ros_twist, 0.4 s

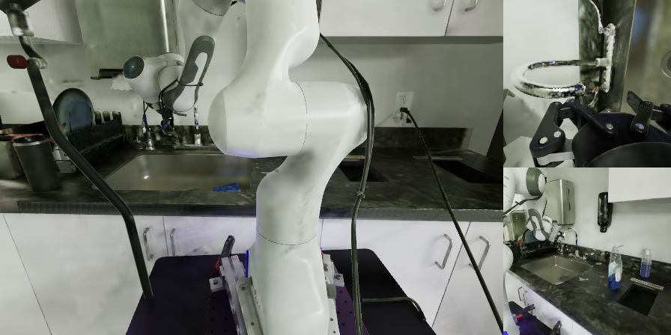R 675 334 168, 81 -12 -57, -57 7 -82, 88. Camera -390 86 359, 93 -6 -36, -6 -100 0

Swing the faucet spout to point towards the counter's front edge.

twist: {linear: {x: -0.010, y: -0.025, z: 0.000}, angular: {x: 0.00, y: 0.00, z: 0.00}}
gripper: {position: 0.088}
